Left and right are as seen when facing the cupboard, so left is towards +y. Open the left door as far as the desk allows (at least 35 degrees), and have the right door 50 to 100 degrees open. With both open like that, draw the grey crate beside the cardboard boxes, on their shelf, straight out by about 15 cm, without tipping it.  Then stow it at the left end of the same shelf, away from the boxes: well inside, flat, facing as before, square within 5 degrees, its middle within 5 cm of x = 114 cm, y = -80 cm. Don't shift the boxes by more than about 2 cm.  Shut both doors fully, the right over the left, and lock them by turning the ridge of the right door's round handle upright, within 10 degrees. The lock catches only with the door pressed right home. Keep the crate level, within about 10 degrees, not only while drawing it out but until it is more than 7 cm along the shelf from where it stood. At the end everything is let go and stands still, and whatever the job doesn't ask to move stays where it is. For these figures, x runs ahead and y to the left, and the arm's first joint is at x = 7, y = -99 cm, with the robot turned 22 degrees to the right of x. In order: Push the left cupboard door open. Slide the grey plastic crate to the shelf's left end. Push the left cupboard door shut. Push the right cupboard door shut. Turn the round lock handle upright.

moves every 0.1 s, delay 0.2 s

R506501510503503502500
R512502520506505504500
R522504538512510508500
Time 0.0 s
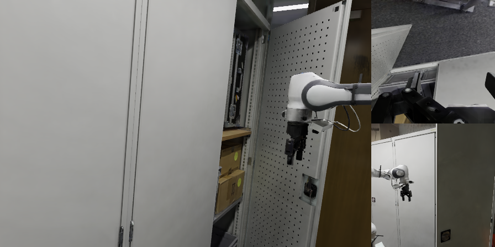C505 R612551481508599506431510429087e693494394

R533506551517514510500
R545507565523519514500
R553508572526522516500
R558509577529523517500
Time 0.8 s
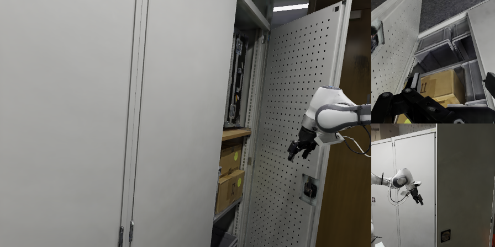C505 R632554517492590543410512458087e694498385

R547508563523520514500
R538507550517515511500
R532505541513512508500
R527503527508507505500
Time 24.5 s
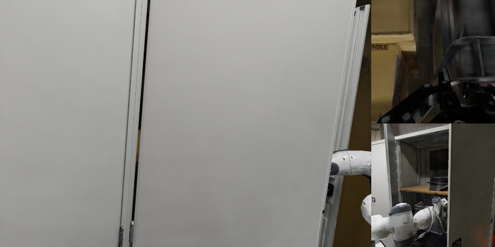C505 R578591581429558540450498413016e713548488

R512486484503499501490
R508486486503499502490
R507486488503499502490
R502486489503499502490
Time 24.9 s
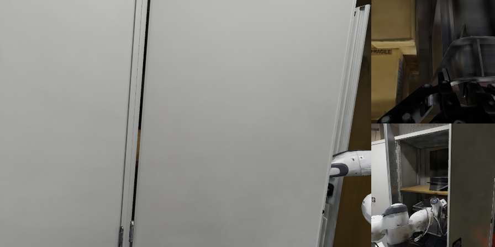C505 R584591576429558540450498413017e720546484

R497486490503499502490
R493486491503499502490
R489486490503499502490
R489486491503499502490
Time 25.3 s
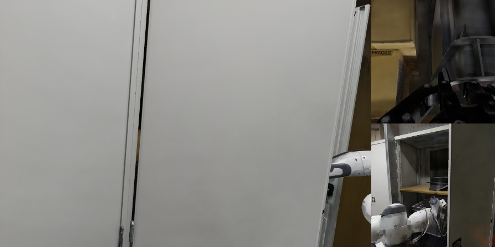C505 R586591575429558540450498413017e721546483

R486486490503499502490
R483486489502499502490
R483486489502498503490
R483486490502498503490
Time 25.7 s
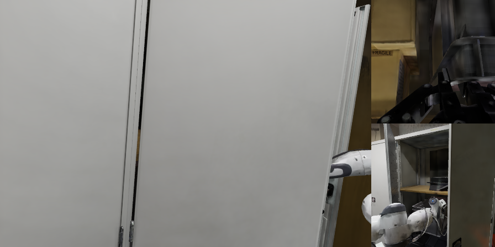C505 R586591574430558541450499414017e721545482

R483486490502498503490
R483486490502498503490
R483486490502498503490
R483486490502498503490
R483486491502498503490
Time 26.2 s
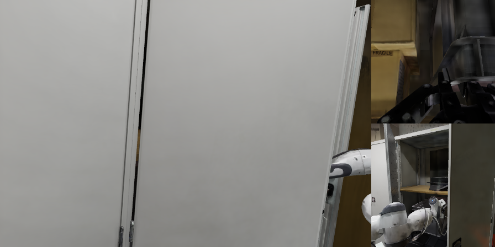C505 R586591574430559541449500414017e721544482

R484486492502498504490
R484486493502498504490
R486486496502498504490
R488486499502498504490
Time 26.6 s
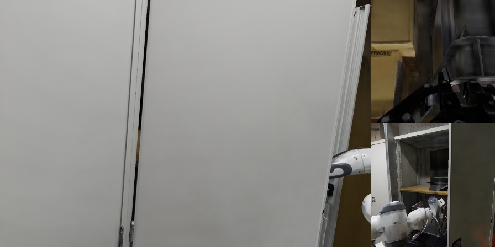C505 R585591572430559541449500414017e721543482

R491487501502498503490
R494489502502499503490
R497491504
R498493505
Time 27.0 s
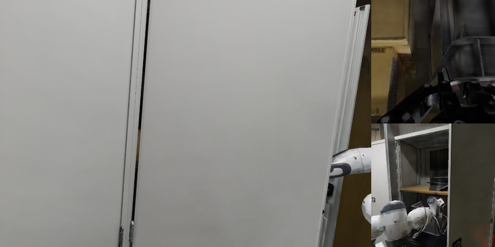C505 R582589571429558540451500413017e720542482

R500494505
R500495505
R501495506
R501496506
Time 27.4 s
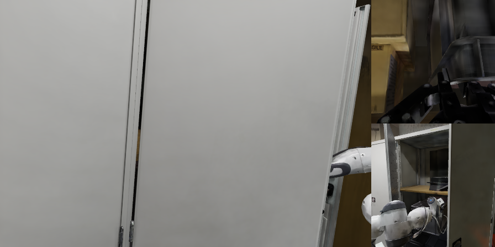C505 R581589570428557540451499413017e720542483

R502496506
R502496505
R502497505
R502498504
R503498503
R503499503
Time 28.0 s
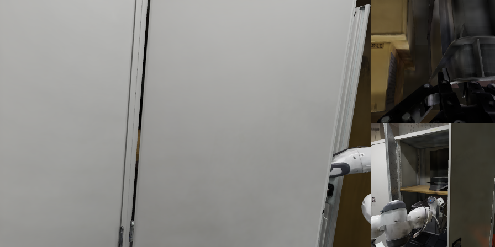C505 R581588571428556540451500413017e719542483

R503499502
R503499502
R503499502
R503499501
R503499501
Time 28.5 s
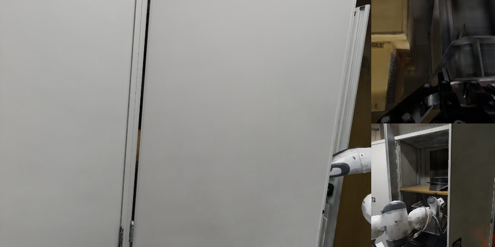C505 R581588571428556540451500413017e719543483

R503499501
R503499501
R503499500
R503500500
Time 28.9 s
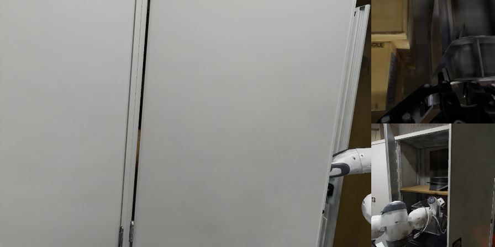C505 R581588572427556540451500413017e719543483

R503500500
R503501500
R503501499
R502502499
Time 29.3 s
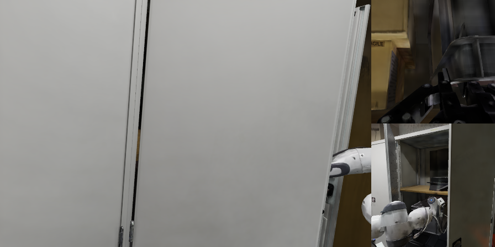C505 R581587572427555541451500413017e719543483

R501502498
R500502498
R500502498
R500502498
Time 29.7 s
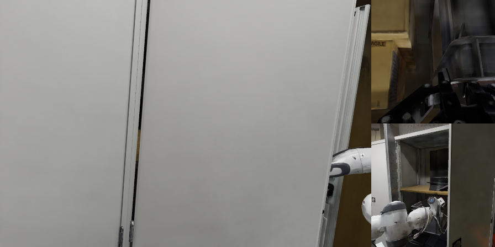C505 R582587572428555541451500413016e720543483

R497502496
R494502495
R490503493
R487503492
R484503490
R481504489499501499490
R478504487
R475505486
R472506485
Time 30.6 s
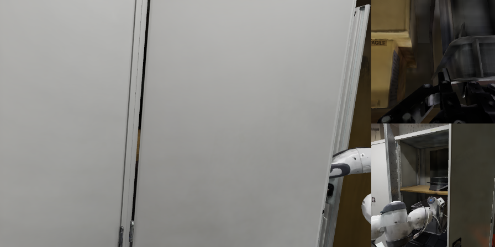C505 R581587572428555542450501414016e719543483

R470507484
R470508484
R470509485498500500490
R471509486
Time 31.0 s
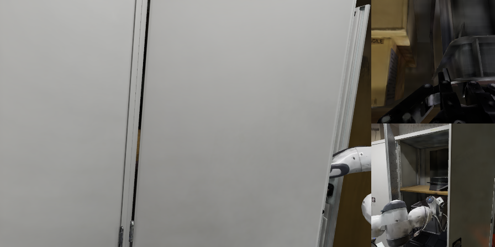C505 R579586571428555543449501414016e718542483

R471510486498501500490
R471510487
R472511488
R472510489
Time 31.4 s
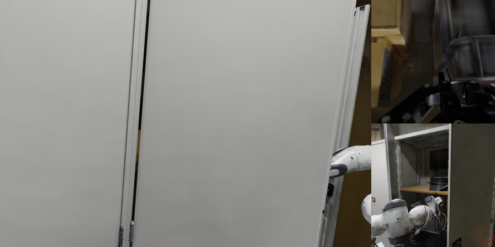C505 R576586569428555543449501414016e716541484

R472510490
R472510490
R472510490499501499490
R472510490
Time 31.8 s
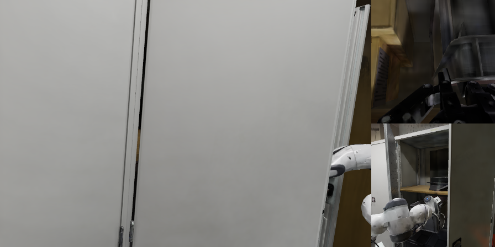C505 R572586566429555543448500414016e714540485

R473509490
R473509491
R473509491
R473509491
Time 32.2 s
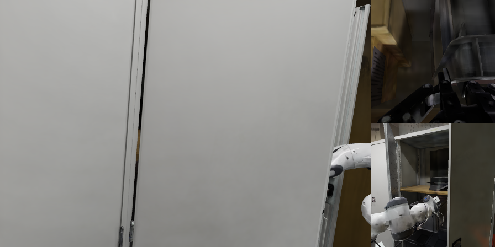C505 R569586564429555544448500415016e712539486

R473509491
R473509491
R473509491
R473509491
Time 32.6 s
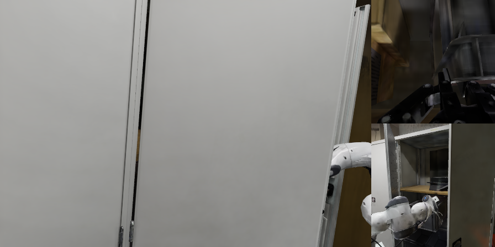C505 R565586563429555544448500415016e710539487

R473509491
R473509491
R473509491
R500500500500500500490
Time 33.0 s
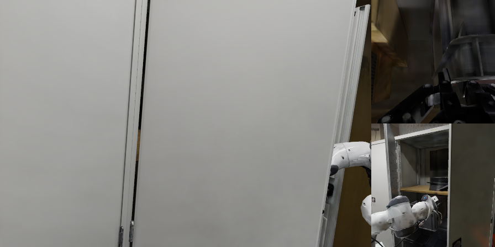C505 R562586561429555544448500415016e708539488

hold
hold
hold
R498500499
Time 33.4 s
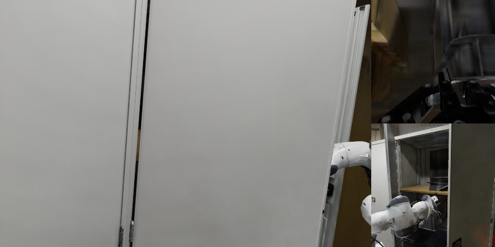C505 R562586561429555544447501415016e707539488

R495501497
R492501496
R490502495
R487502494
R485503492
R482503491
R479504490
R477505489
R475506488
R473507488498499500490
R472508487
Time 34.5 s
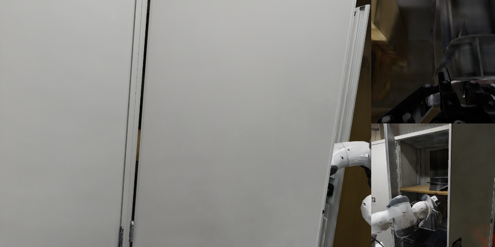C505 R561586561429554545447501415016e707539488

R472508488
R471509488
R471509488
R471509488
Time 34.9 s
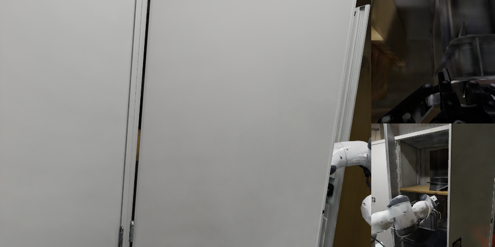C505 R559586560429555544447501415016e706539488

R471509488
R471509489
R471509489498499500490
R471509489
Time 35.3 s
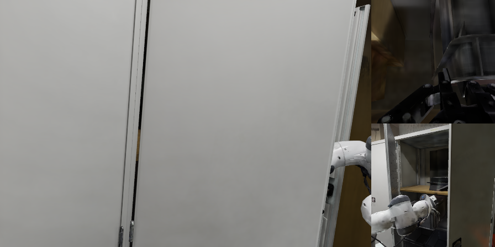C505 R556586558429555544447501415016e704539489

R471509489
R471509488
R471508488
R471508488
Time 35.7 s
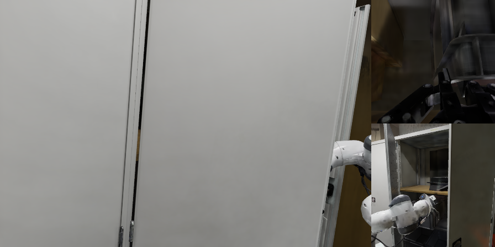C505 R554587557430556544447501415016e702539490

R471508488
R471508488
R471508488
R471508488
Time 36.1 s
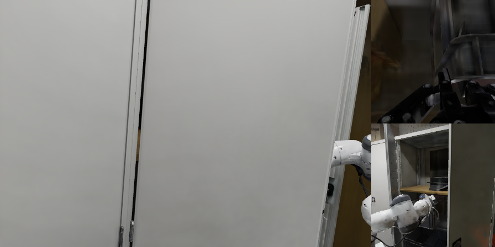C505 R551587556430556544447500415016e701539490

R471508488
R471507488
R471507488
R471507488
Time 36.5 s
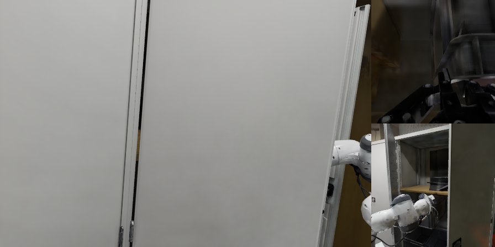C505 R548587555430556544447500415016e699539491

R471507488
R470507488
R470507488
R470507488
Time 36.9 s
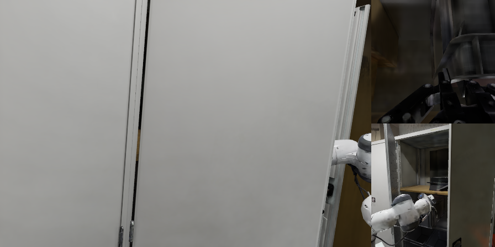C505 R546587553430556544447500415016e697539492

R471507488
R471507488
R471507488
R471507488
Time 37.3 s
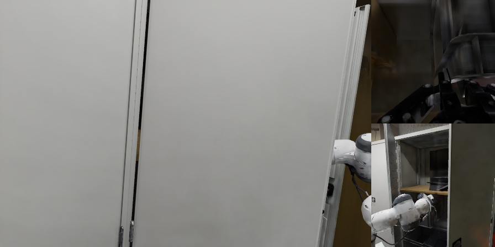C505 R543587552430556544447500415015e695539492

R471507488
R471507488
R471507488
R471507488
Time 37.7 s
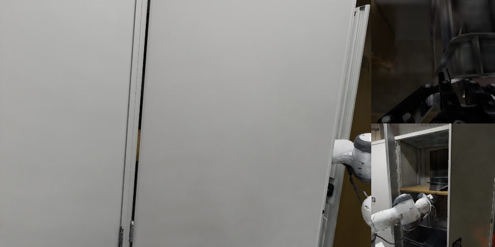C505 R541587551430556544447500415016e693540493

R473507489
R476507491
R479507492
R480507493
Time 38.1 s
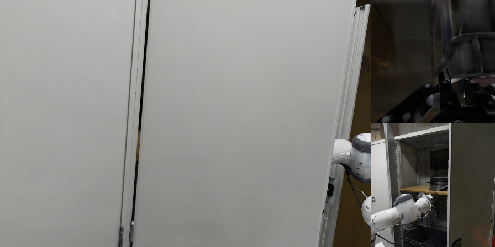C505 R538587550430556544447500415016e691540493

R481507493
R481507493
R482507493
R484506494
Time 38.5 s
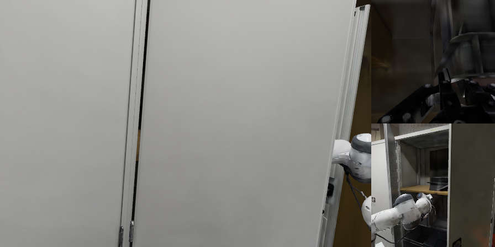C505 R537587550430556544447500415016e691540494

R487506494
R491504496
R496503497
R501500499
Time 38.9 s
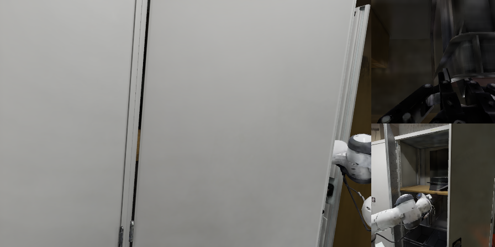C505 R533588548429556543447499415015e688541495

R500500500
R500500500500500500490
hold
hold
